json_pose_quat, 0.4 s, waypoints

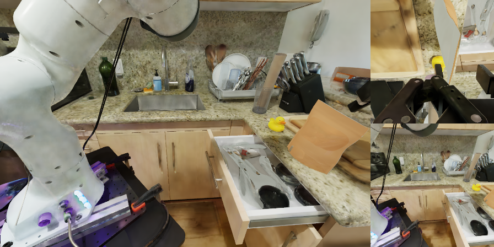R 545 -505 222, 41 41 -81, -69 72 2, 51. Camera 26 -439 346, 62 63 -46, 71 -70 0
{"arm": {"position": [0.545, -0.505, 0.222], "rotation": [0.280, -0.353, 0.885, 0.121], "gripper": 0.051}}

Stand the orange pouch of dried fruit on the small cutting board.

{"arm": {"position": [0.568, -0.483, 0.176], "rotation": [0.276, -0.348, 0.889, 0.114], "gripper": 0.052}}
